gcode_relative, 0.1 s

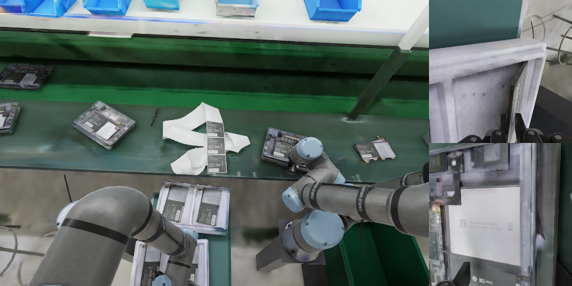R 348 -387 20, 37 -11 -92, -89 25 -38, 87. L -130 171 -115, 28 63 -73, -13 77 62, 13. Camera -193 -28 975, 54 0 -84, 4 -100 3

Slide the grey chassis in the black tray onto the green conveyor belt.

T1 G91 G1 X8.9 Y-2.7 Z0.8 A-0.3 B-1.0 C0.0 S87.6
T2 G91 G1 X0.4 Y-2.2 Z-3.6 A0.0 B0.0 C0.0 S18.5
